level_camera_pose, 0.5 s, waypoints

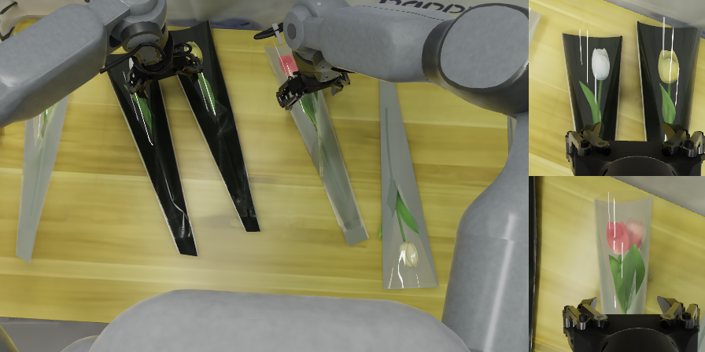R 89 1073 409, 2 100 1, 94 -2 34, 89. L -176 1043 421, 0 100 0, 95 0 32, 89. Camera 1122, 0 97 24, 100 0 0
R522768352502600501594498534089 L456761355500600500595500532089

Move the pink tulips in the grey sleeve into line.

R522778351500600500594500534089
